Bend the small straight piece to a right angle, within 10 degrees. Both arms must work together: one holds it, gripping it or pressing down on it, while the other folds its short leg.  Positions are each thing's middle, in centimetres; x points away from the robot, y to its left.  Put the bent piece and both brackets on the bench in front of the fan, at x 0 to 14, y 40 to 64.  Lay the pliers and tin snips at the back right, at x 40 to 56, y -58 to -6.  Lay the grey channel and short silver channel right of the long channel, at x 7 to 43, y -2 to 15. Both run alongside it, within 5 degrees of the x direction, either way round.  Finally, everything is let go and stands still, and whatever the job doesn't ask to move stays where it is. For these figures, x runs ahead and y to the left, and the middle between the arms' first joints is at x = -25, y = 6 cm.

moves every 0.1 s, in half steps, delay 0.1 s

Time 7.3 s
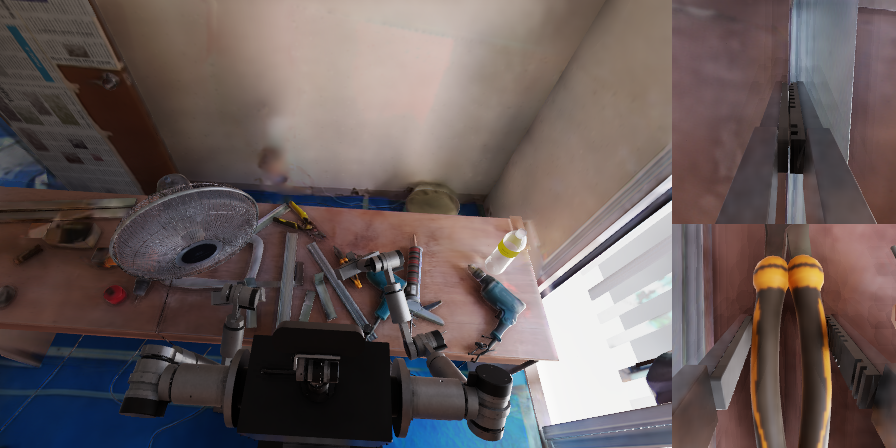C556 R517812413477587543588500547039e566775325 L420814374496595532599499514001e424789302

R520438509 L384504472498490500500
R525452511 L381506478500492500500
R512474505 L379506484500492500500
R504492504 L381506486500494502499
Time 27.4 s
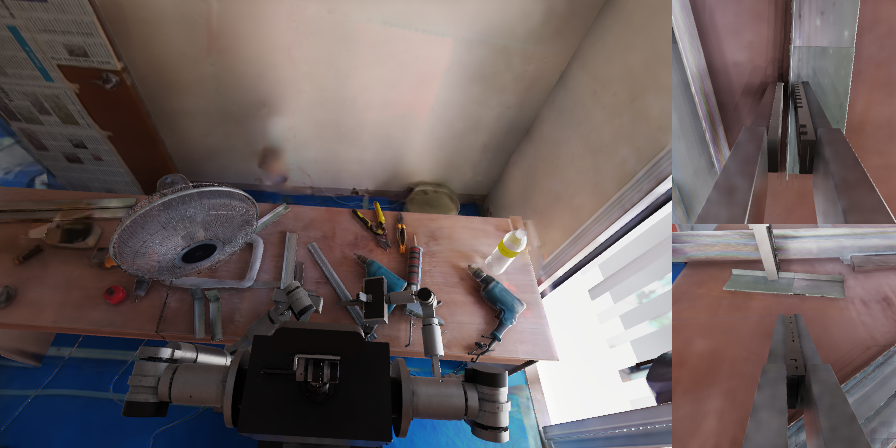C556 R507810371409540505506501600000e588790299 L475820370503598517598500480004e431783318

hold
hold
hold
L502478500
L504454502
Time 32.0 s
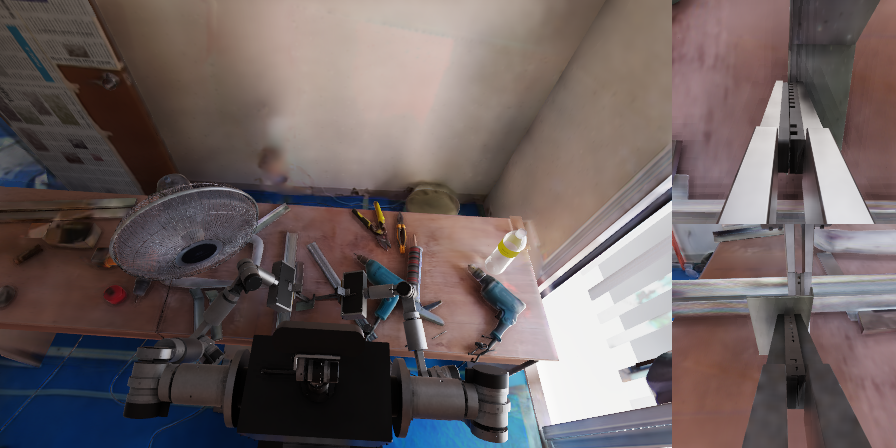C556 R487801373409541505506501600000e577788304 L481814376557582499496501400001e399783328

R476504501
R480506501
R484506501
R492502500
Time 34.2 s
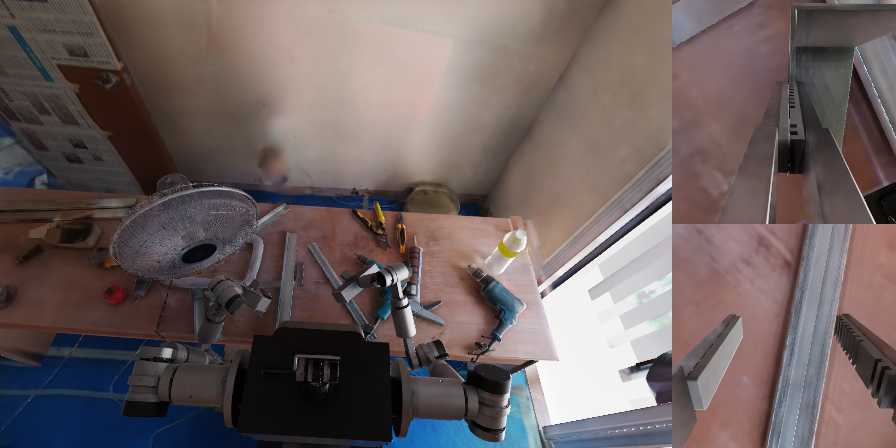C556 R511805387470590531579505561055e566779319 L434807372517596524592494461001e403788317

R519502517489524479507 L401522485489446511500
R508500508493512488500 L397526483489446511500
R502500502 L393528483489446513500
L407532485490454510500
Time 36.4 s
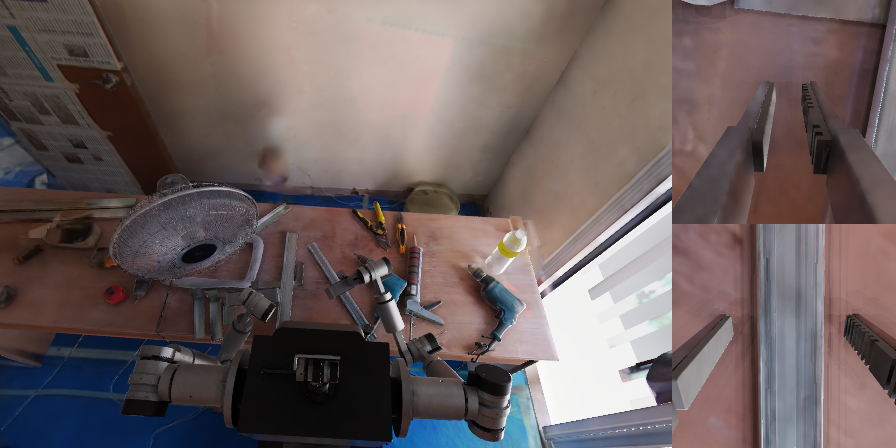C556 R510818391481594529586501552062e562778320 L440806376494592539599501513015e420788312

R500504500500500500460 L581478610540496506494
R500500500502500500460 L564480623540494508494
R500500500500500500462 L552482630540492508500e527484519
R500502500500500500463 L521494635535488512494e523482527
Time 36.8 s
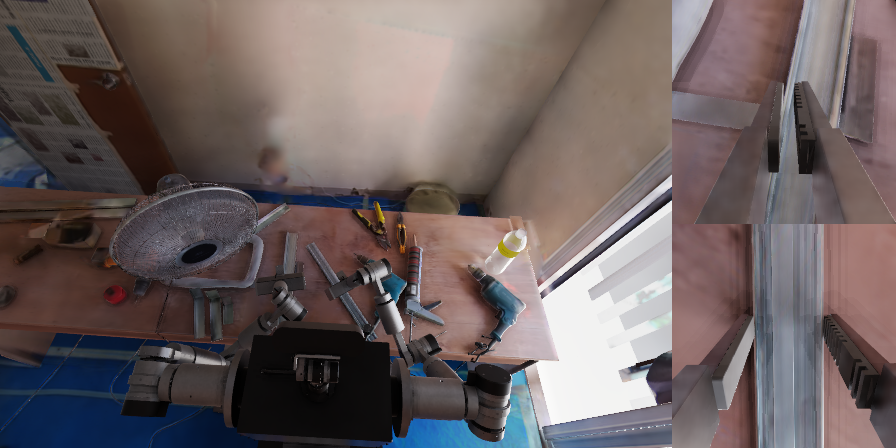C556 R510819391482594530586500552038e563778319 L457802400488577563598501517005e425785317

R500500500500500500463 L497504634529484513500
R500500498500500500463 L468510634525480513500
L452514630519480515500
L438514625515484513500
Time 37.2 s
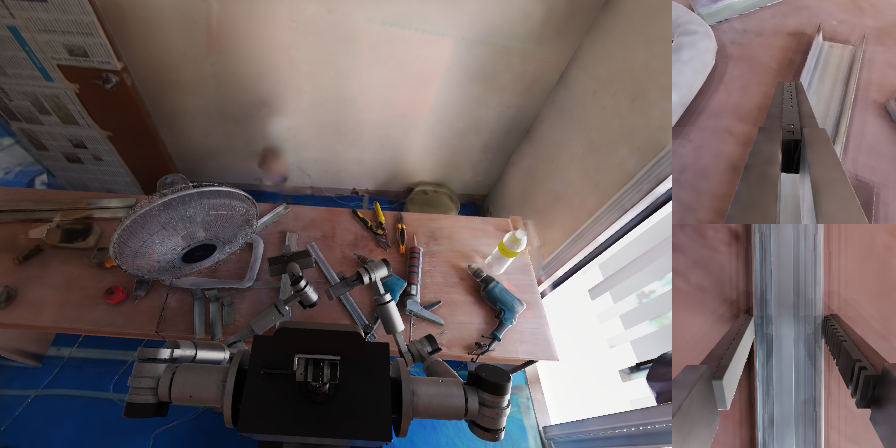C556 R510819391481594530586500552038e563778319 L454804428472561574595506531000e427780326

L430512622512488509500
L421510612508492506500
L417508602504494504500
L433504573
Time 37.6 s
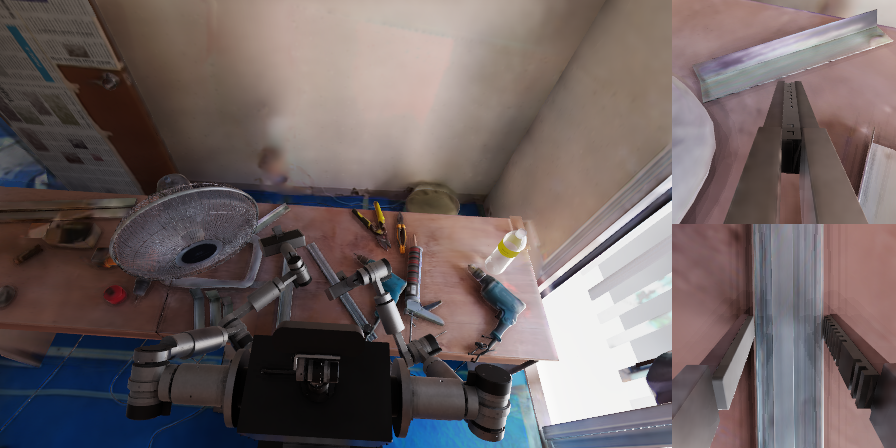C556 R510819391481594530586500552038e563778319 L440807453463553576592509539000e424772339

L452500550
L477500525
L494498506
hold
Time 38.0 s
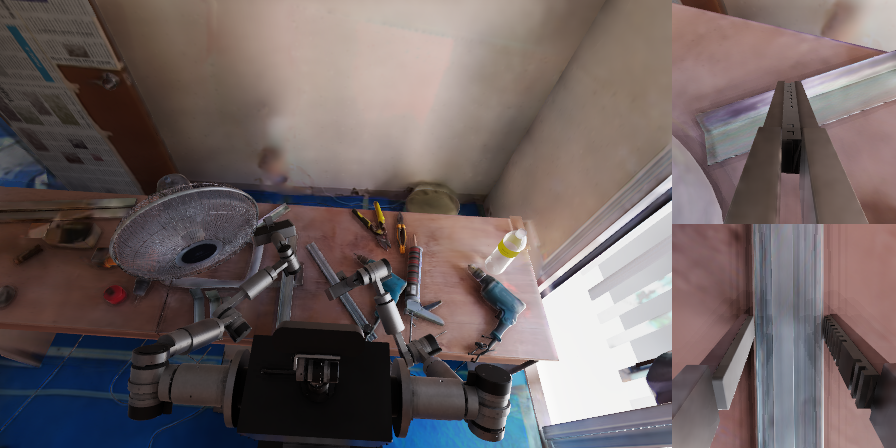C556 R510819391481594530585500552038e563778319 L431807462462552576591509540000e421767345

hold
R500498508500516500490 L499510512500518500500
R501496516500532500490 L495520526498534502500
R501498520500544500490 L485536529498534502500
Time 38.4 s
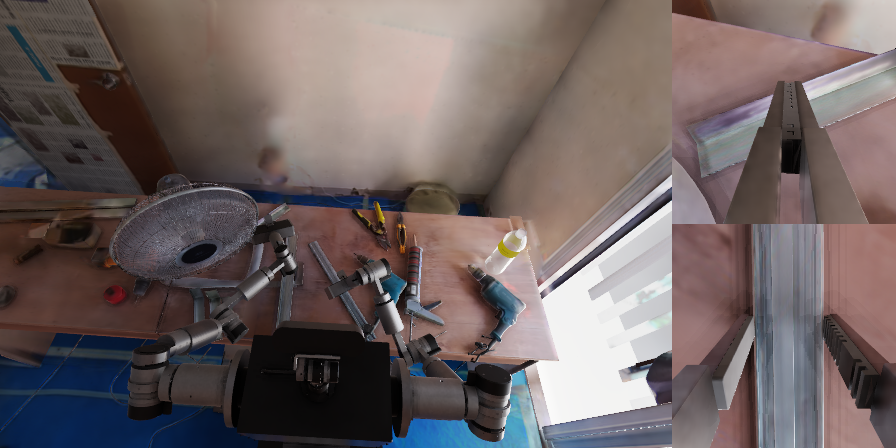C556 R511819392486594532591500542038e560777319 L431808465471552580595510528000e415769344

R499500524500548500490 L489538529500532502500
R499500524500550500490 L491536520500518502500
R501498524500552500490 L493534512
R499498522500546500490 L498518506
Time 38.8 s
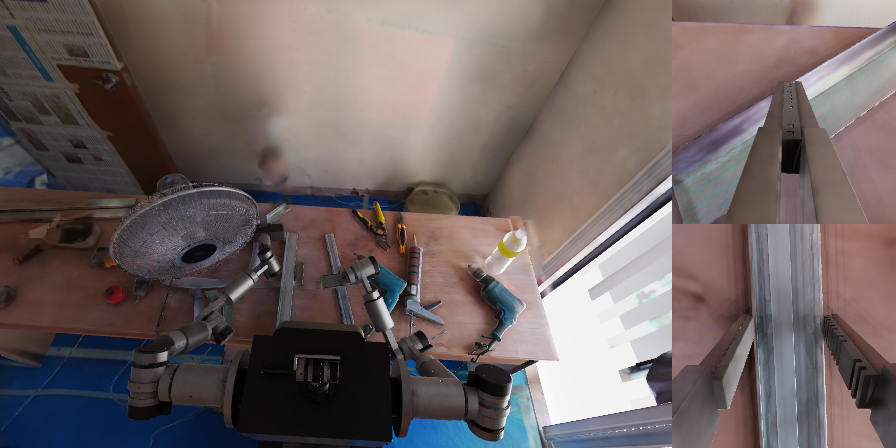C556 R511819397496594535599500511038e554774320 L429816469482553583598511515000e407772343

R499500520500538500490
R499500512500520500490
hold
hold
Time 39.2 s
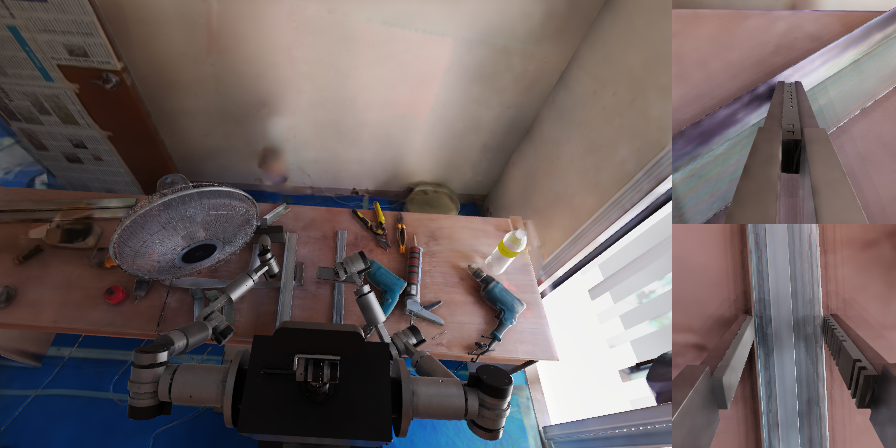C556 R511819400504594534599500489038e549769322 L428818469482553583598511515000e407772343

hold
L500502500
L500504500
L500506500
L500506500
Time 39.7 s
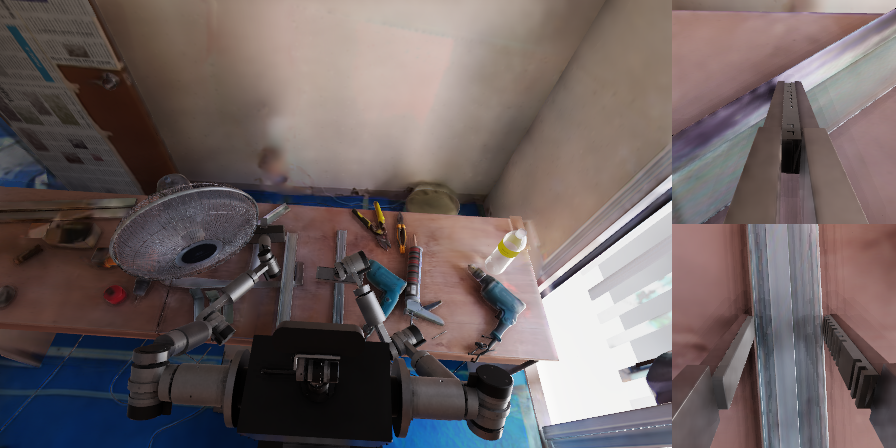C556 R511819400504594534599500489038e549769322 L429818469482553583598511515000e407772343

L500506498
L500504500
L500504500
L500500500
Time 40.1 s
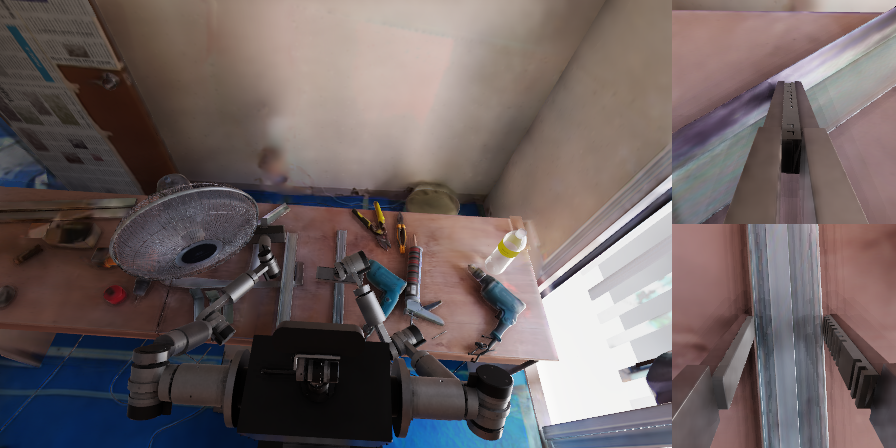C556 R511819400504594534599500489038e549769322 L428818470482552583598511515000e408771344

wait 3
L500504500
L500508500
L522506499
L544502496500502500500
L554500495
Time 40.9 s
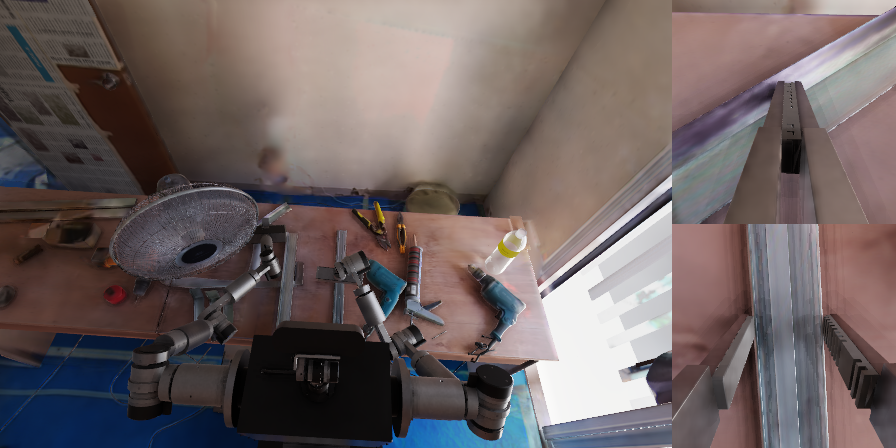C556 R511819400504594534599500489038e549769322 L431818470482552584598511515000e409771344

L554500495500502500500
L532472494
L510446494
L498456492500506498540
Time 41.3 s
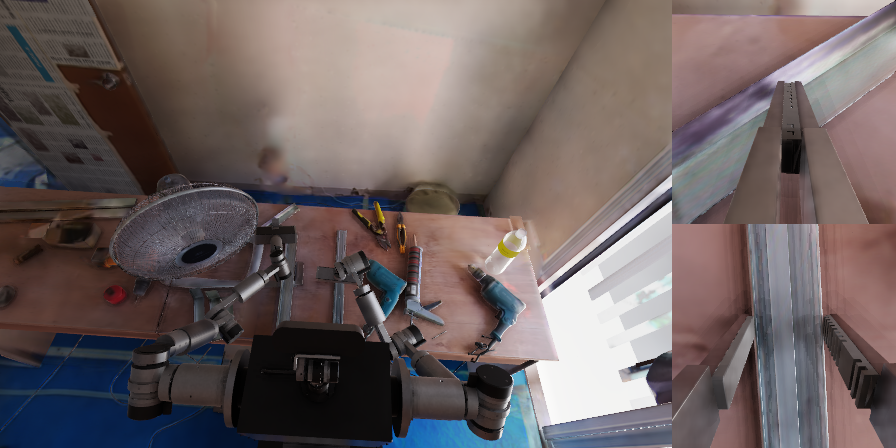C556 R511819400504594534599500489038e549769322 L441815468484552584599511513000e414770344

L496474490500512498540
L493484488500512498540
L496482490500512498540
L496486492500510498540
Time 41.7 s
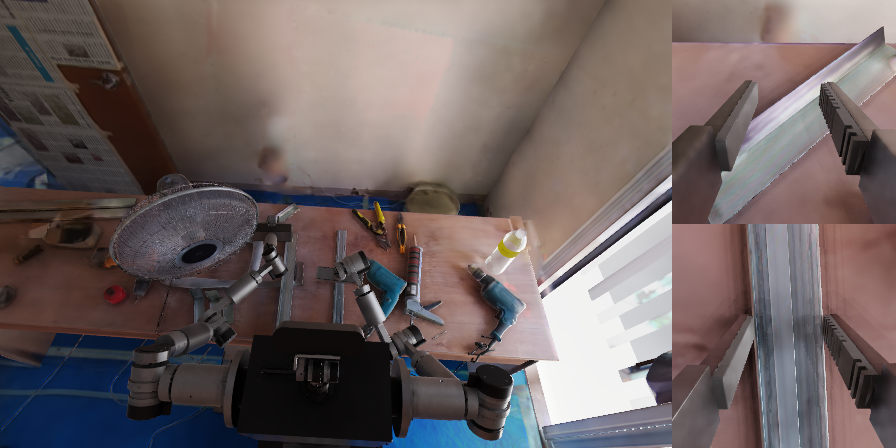C556 R511819400504594534599500489038e549769322 L440808466492552585599509504047e407773342

L496490494500508498540
L498496496500504500532
L498498498500500500519
L500500500500500500506
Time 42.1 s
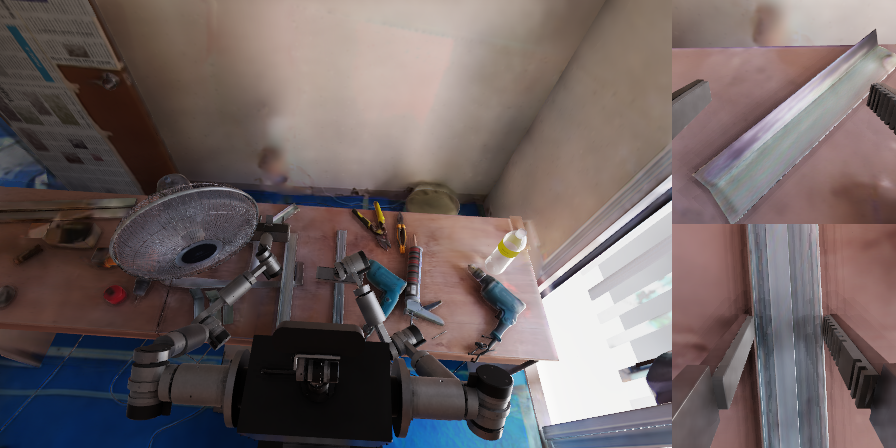C556 R511819400504594534599500489038e549769322 L439807466495552585600509501089e404774341

hold
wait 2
R502500500500500500524 L509512516494500496500
R502498500500500500524 L518524531488498491500
R500500500500500500520 L515526529490498492500
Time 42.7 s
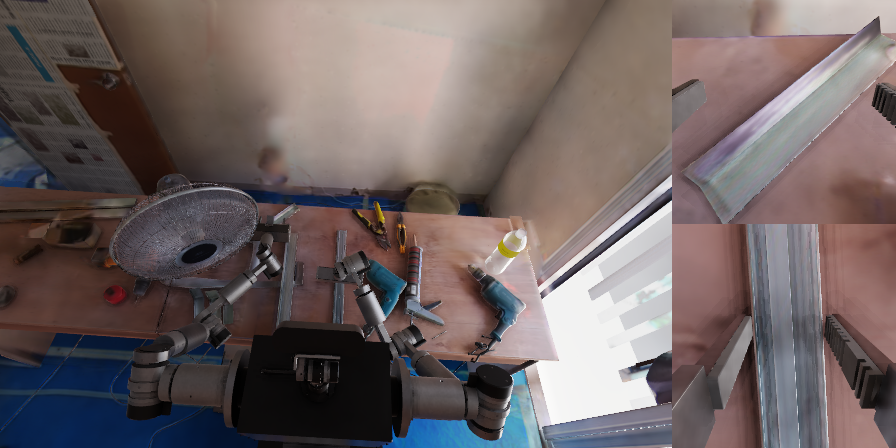C556 R511819400504594534599500489053e549769322 L441811468496557582600506501092e405772343

R500500500500500500507 L509528522496500494500
R500474496 L503526512
R500448492 L500522504
R523424485 L508516490500506500500
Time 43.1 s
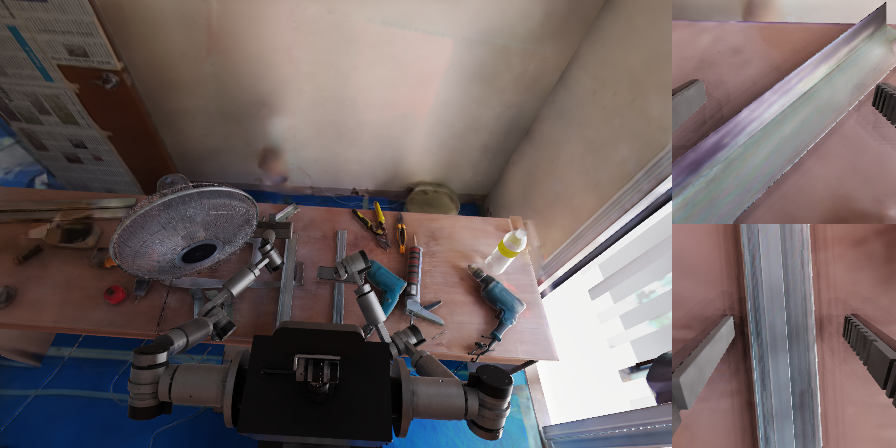C556 R511816399504594534599500489060e550769323 L442816471497559581600504501092e408769346

R547412478 L517510479500512502500
R583424472 L523506471498516500500
R609438469 L526502467498516500500
R615448468 L528502465500516500500
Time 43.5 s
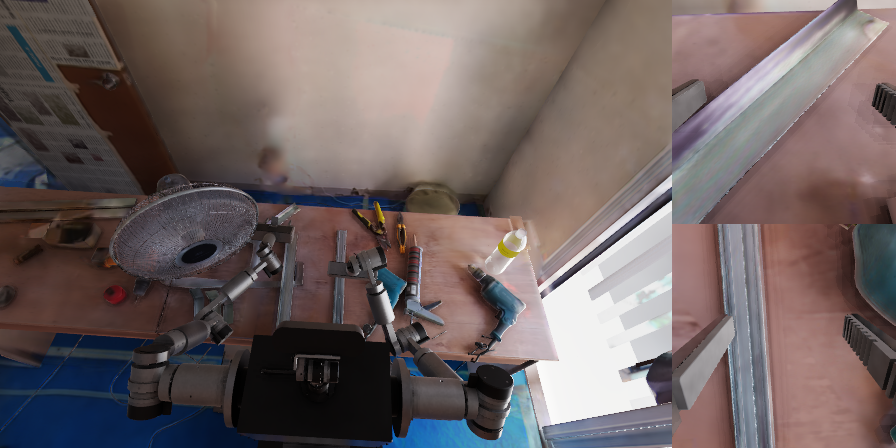C556 R523798394504594535599500489060e553769325 L446816467505558581600504492092e405772343

R611450471 L528502465500518500500
R583464478 L524504467500518500500
R555476485 L523502469500516500500
R526488493 L503504486498504500484
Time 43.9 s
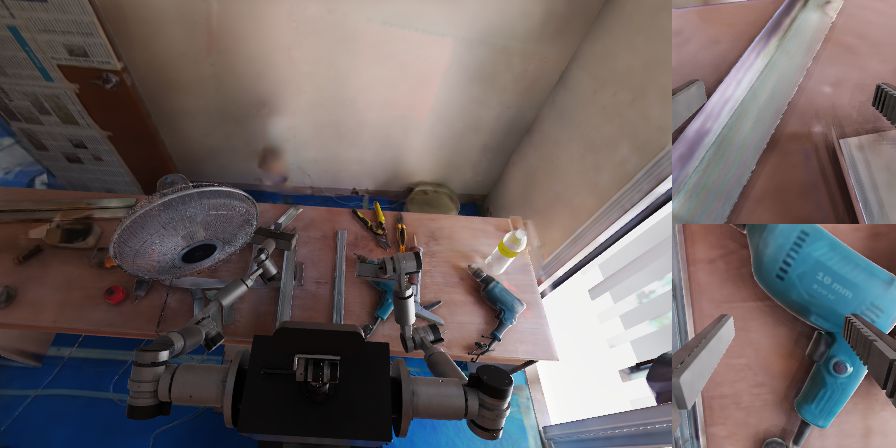C556 R544790388504594534599500488060e564772328 L452816460515558580598504479092e400775340

R506496498 L484506503500494500484
R500500500 L478504509500492500475
L476504509500492500481
L477502511500492500474
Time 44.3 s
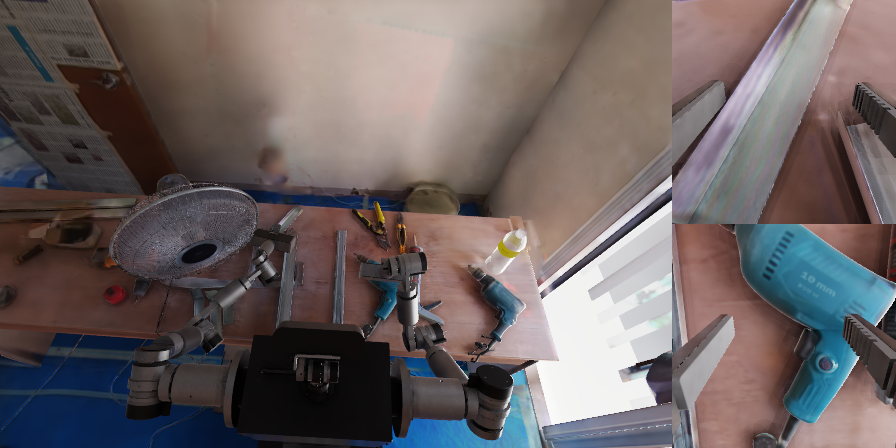C556 R546789388504594534599500488060e565772329 L449817460513559580598504481067e399776339

L477504511500492500481
L479504511500492500474
L479504511500492500481
L486502507500496500460
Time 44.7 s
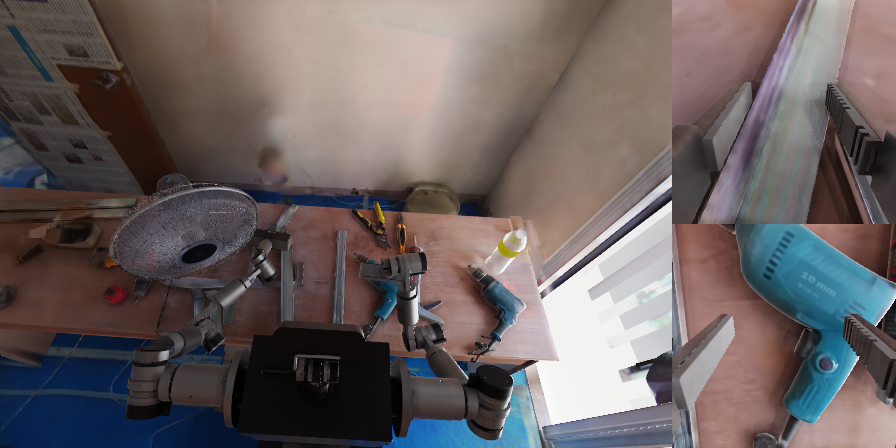C556 R546789388504594534599500488060e565772329 L444818462508559581599504488034e399775339

L496500502500500500467
L500500500500500500477
L500500500500500500490e508504496
hold
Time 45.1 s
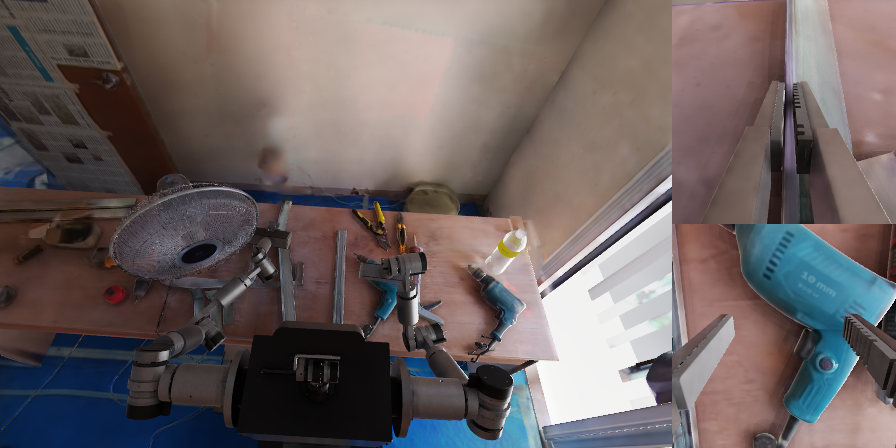C556 R546789388504594534599500488060e565772329 L444817463508558581599504488005e400775340

hold
hold
hold
L508500502
L516498505
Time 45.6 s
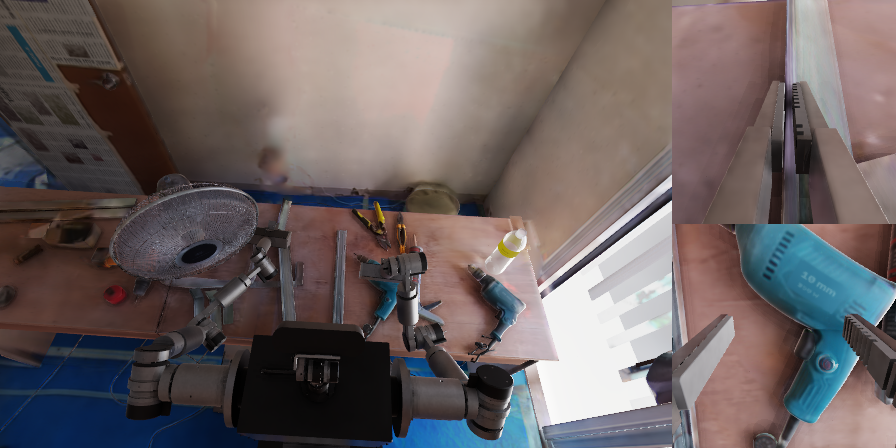C556 R546789388504594534599500488060e565772329 L444817463508558581599503488005e401775340

L520498507
L522500505
L524500503
L524502505
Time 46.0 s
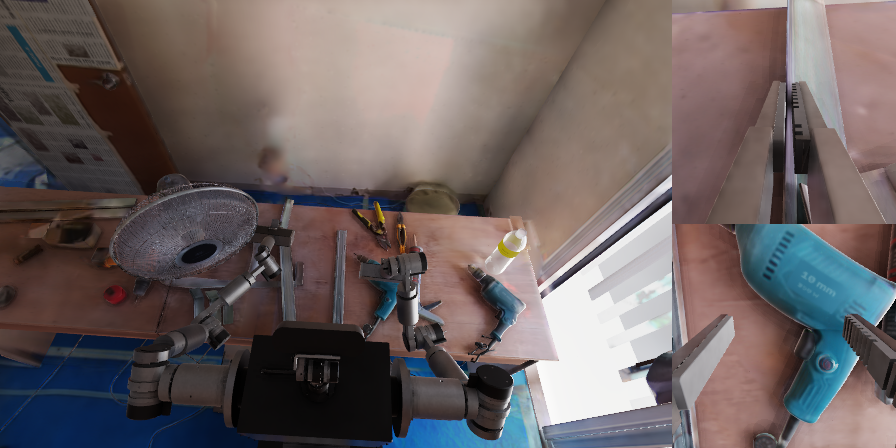C556 R546789388504594534599500488060e565772329 L447816465507557582599503489004e404774341

L524502505
L524502503
L516502501
L506504500
